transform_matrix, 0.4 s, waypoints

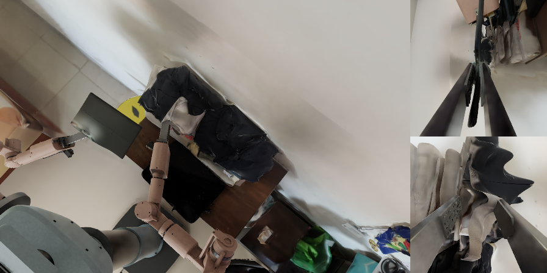R 501 106 204, 84 54 -9, 8 4 100, 49. L 287 323 181, 80 -54 28, 36 4 -93, 9. Camera 312 -228 1608, 17 14 -98, 63 -78 0
right matrix: -0.537 0.078 0.840 0.501 0.843 0.039 0.536 0.106 0.009 0.996 -0.087 0.204; gripper: 0.049
left matrix: -0.490 0.356 0.796 0.287 -0.843 0.038 -0.536 0.323 -0.221 -0.934 0.282 0.181; gripper: 0.009

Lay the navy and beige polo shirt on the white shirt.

right matrix: -0.535 0.074 0.842 0.498 0.845 0.038 0.534 0.105 0.008 0.997 -0.082 0.230; gripper: 0.006
left matrix: -0.489 0.355 0.797 0.286 -0.844 0.038 -0.535 0.324 -0.220 -0.934 0.281 0.181; gripper: 0.000
